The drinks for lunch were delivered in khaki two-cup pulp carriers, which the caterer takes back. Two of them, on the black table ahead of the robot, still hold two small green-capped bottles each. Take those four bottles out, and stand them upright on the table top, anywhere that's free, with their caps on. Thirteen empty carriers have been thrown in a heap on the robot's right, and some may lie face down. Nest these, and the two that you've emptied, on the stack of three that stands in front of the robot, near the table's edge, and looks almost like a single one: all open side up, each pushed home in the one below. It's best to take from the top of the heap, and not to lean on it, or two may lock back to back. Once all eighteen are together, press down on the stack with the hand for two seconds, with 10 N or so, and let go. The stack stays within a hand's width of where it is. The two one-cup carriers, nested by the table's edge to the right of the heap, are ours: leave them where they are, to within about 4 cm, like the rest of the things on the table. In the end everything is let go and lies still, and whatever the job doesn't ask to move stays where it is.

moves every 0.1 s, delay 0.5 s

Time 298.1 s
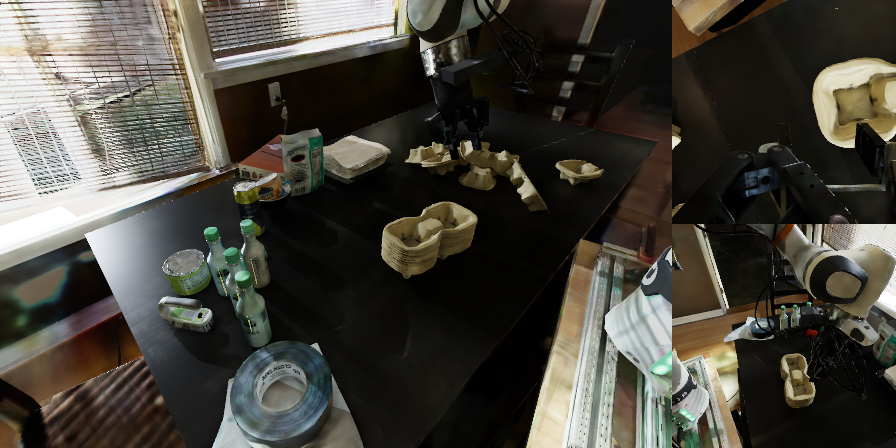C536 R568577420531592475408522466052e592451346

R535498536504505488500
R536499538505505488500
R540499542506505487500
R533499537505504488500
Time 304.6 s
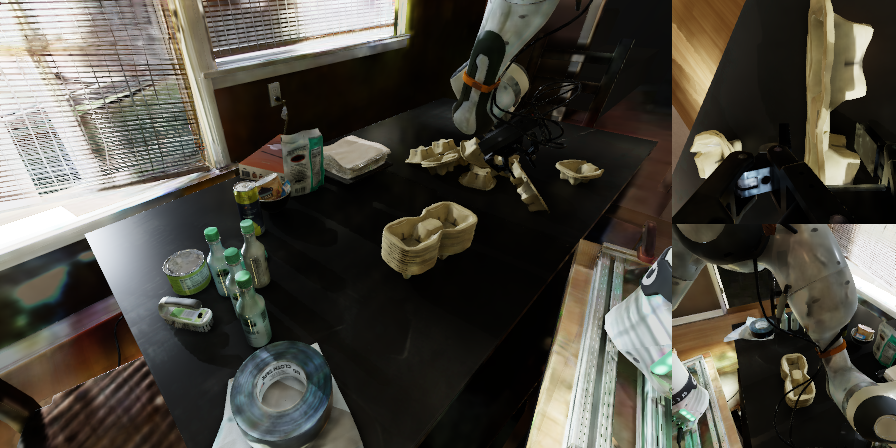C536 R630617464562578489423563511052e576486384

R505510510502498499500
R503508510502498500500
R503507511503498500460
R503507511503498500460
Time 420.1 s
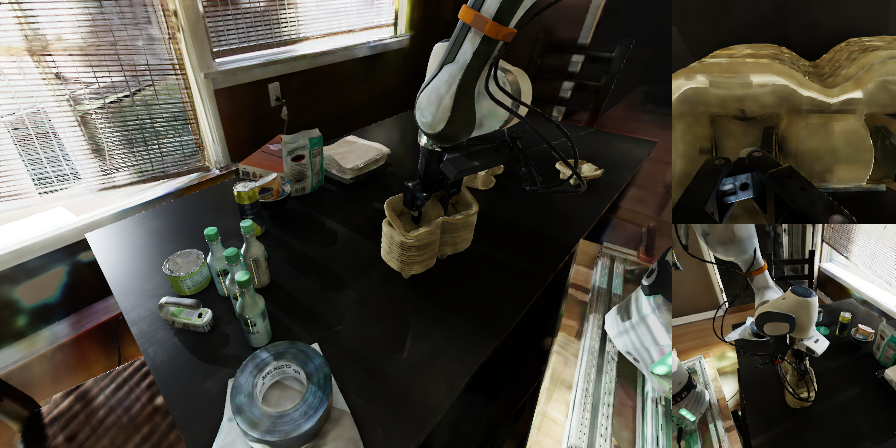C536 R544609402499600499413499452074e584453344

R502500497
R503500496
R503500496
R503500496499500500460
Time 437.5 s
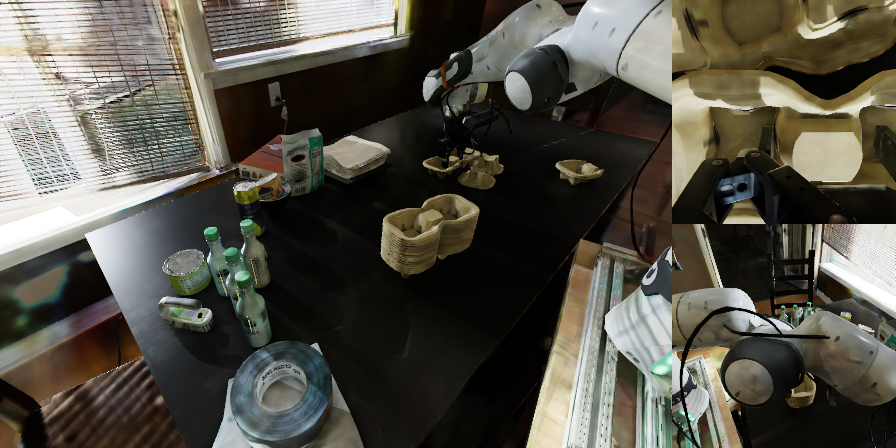C536 R593632513506600495420501440075e595530402

R499503503501500501460
R499503501501500501460
R499495500500500501460
R499488499
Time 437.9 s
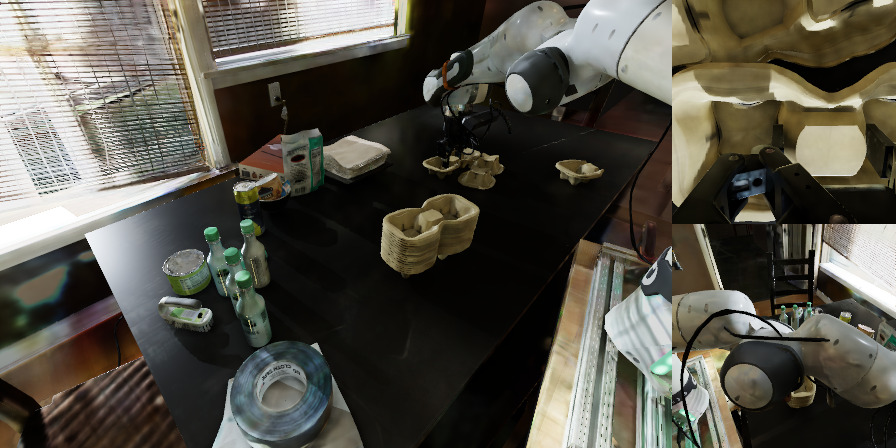C536 R593632515504600496420501440057e596531402

R499476497
R499465496
R500455494
R501451490
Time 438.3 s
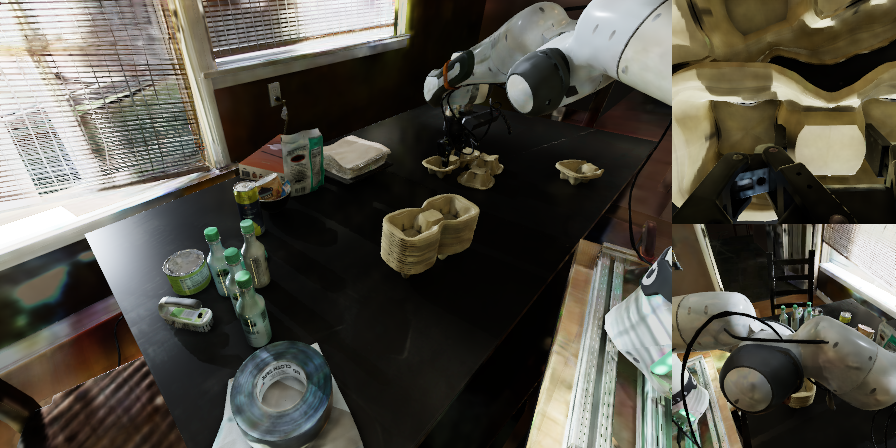C536 R592632516504600497420501440057e596531402

R501452485497499499490
R501454482496499499490
R502467479495499498490
R504478478495499498490
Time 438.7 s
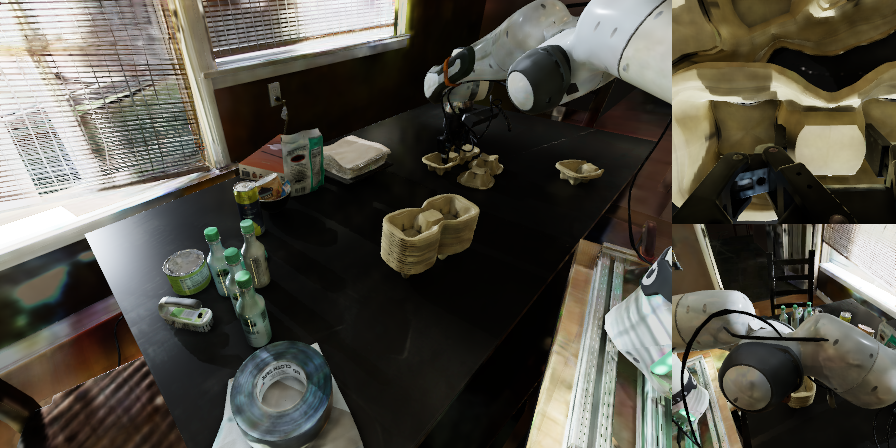C536 R592629517503600499420502440057e596529403

R505488479495499498490
R506492480495498498490
R506493482495498498490
R505492483496498498490
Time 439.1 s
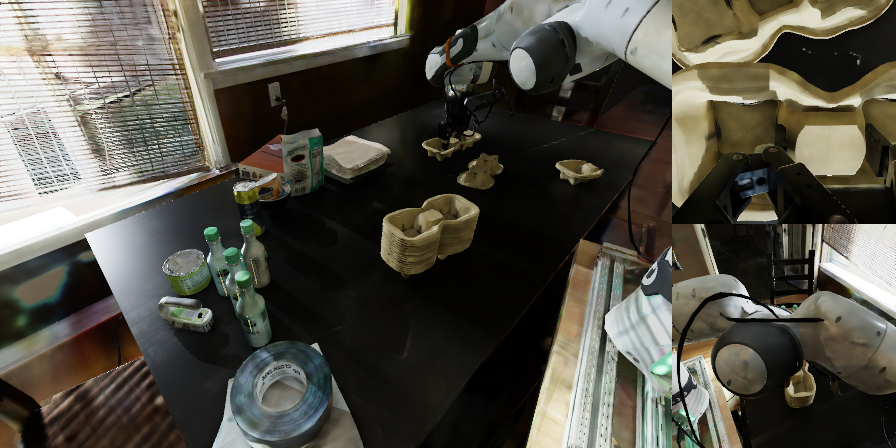C536 R591616520502600502419502441057e595521402

R505492484496499498490
R505497484496500499490
R507503485496501499490
R508509488496501499490
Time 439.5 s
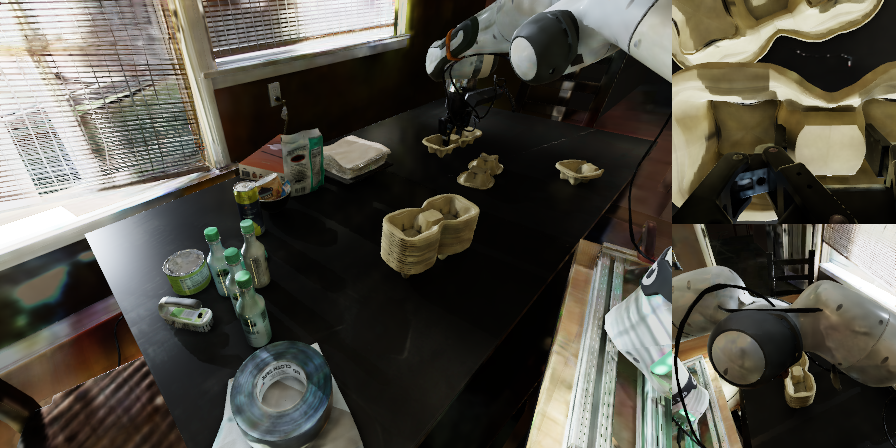C536 R591615518502600501419502441057e594517402

R507511492
R505508497
R502504501
R500501504
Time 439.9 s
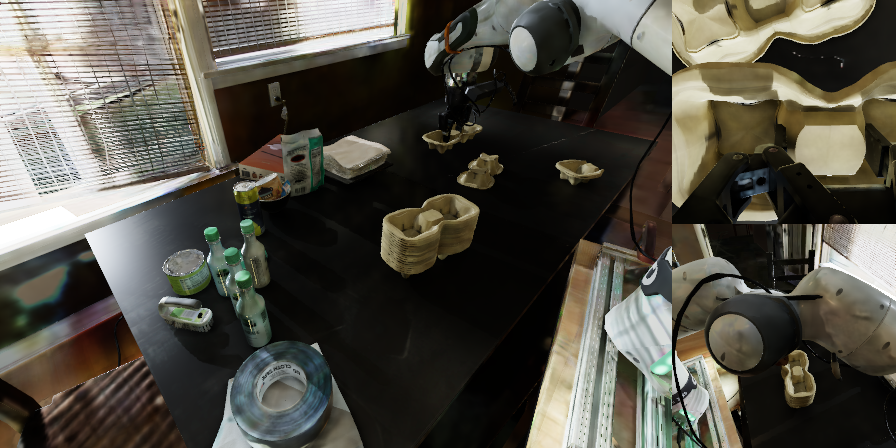C536 R590610517503600500421502439057e592514401

R499500505
R499500505
R499500505
R499500505
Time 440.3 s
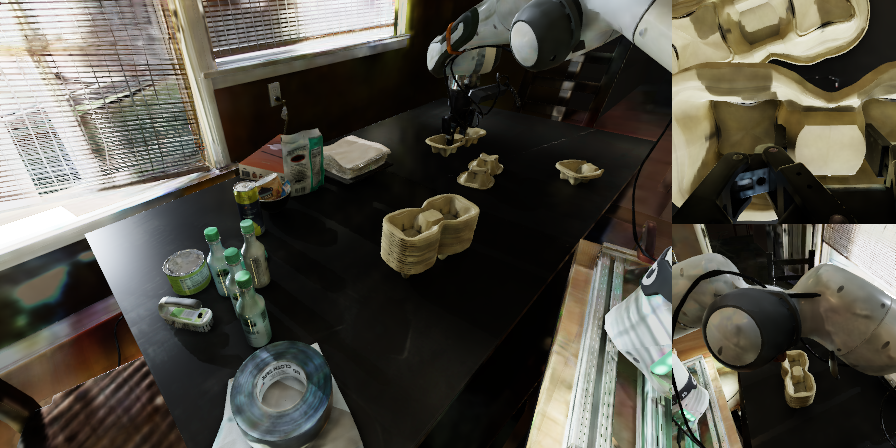C536 R592612513503600496420500440057e592512400

R499501504
R499502503
R500503502
R500503502
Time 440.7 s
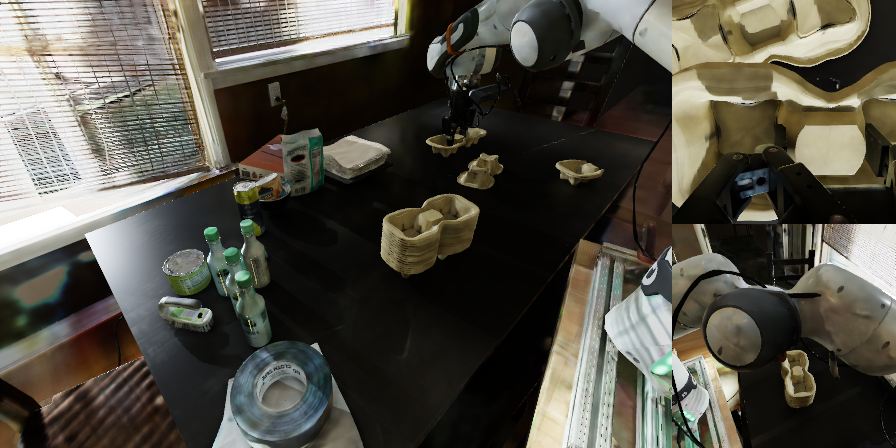C536 R592612513504600496420501440057e592512400

R501502501
hold
hold
hold
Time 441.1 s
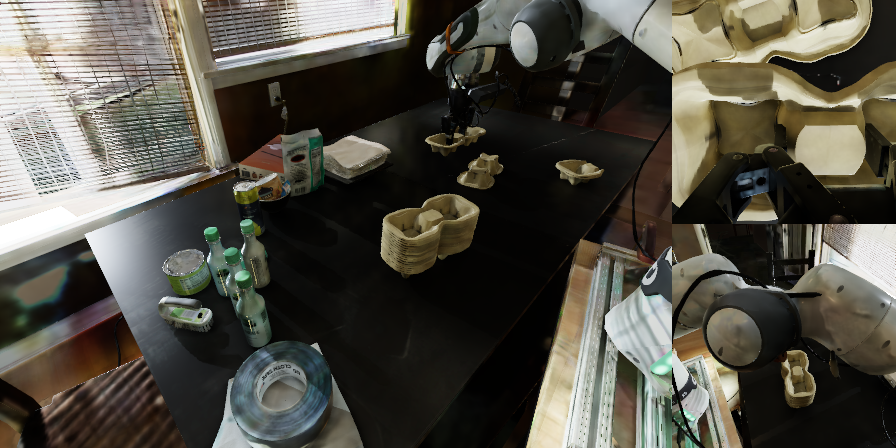C536 R592612514504600497421501439057e592513400

hold
hold
hold
hold
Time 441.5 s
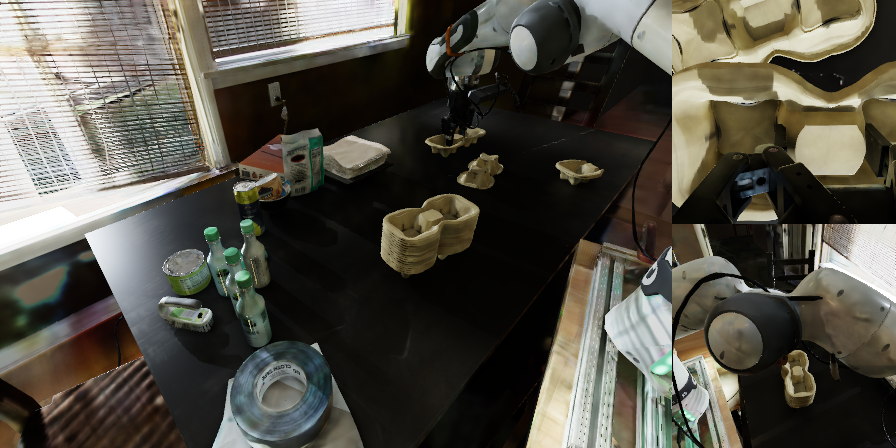C536 R592613514504600497421501439057e592514401

hold
hold
R498492494
R495484488
